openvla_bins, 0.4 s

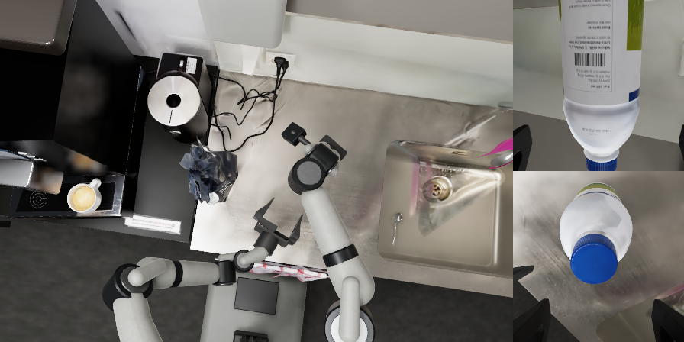R 150 -12 1010, 0 16 99, 68 -73 12, 61. L 84 110 1150, 50 -79 34, -86 -51 9, 90. Camera 1465, 0 -16 -99

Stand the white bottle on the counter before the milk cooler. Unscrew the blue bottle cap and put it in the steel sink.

128 128 128 129 128 129 175 134 118 132 128 128 127 255
